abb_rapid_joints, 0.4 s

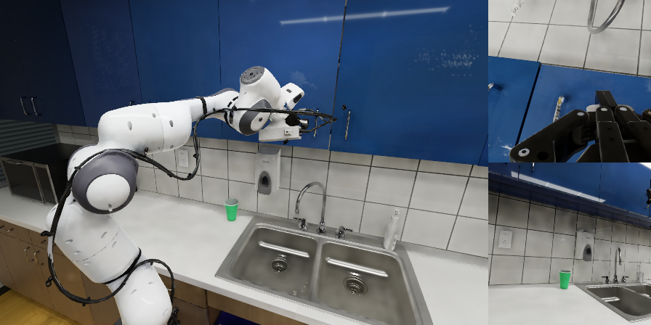R joints -31 -20 -1 -109 14 141 -36, 533 -305 631, 75 -28 -60, 18 96 -21, 2. Camera -361 -432 824, 88 34 -32, 36 -93 0
MoveAbsJ [-30.9,-20.4,-1.2,-109.4,14.5,140.6,-36.2], vmax, fine, tool0;
g_MoveTo 2.1;

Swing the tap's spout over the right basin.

MoveAbsJ [-28.0,-23.9,-3.4,-121.2,20.7,148.1,-40.6], vmax, fine, tool0;
g_MoveTo 47.7;
